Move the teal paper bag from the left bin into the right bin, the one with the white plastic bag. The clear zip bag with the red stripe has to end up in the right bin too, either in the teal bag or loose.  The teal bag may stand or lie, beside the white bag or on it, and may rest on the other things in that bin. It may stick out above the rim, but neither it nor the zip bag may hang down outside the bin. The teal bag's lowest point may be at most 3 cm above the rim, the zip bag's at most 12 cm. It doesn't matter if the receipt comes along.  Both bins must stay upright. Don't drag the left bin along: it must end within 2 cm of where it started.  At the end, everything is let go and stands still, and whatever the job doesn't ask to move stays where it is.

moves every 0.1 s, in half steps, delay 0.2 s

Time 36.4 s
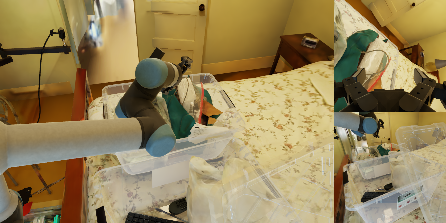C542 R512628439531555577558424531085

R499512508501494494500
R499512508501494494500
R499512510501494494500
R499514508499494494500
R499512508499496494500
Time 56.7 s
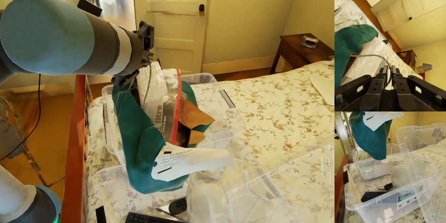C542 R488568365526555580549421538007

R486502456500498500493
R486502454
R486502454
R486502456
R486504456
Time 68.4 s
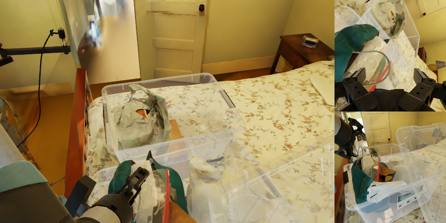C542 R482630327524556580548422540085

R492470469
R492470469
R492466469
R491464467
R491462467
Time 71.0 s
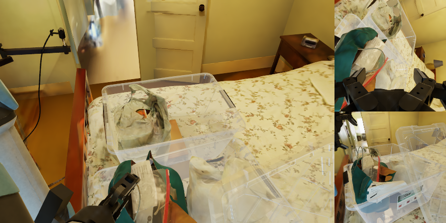C542 R479618316524556580548422540085

hold
hold
hold
hold
hold
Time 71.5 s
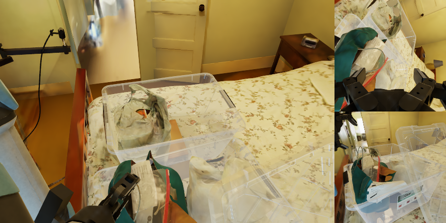C542 R479618316524556580548422540085

done
